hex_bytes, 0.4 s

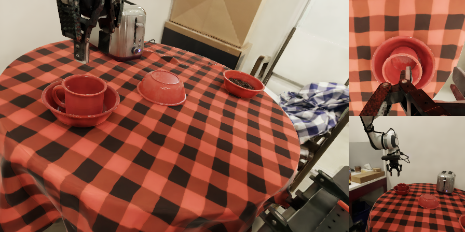R -105 161 382, 0 100 3, -32 3 -95, 61. Camera 349, 14 55 82, 97 -24 0

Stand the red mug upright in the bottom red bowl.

done
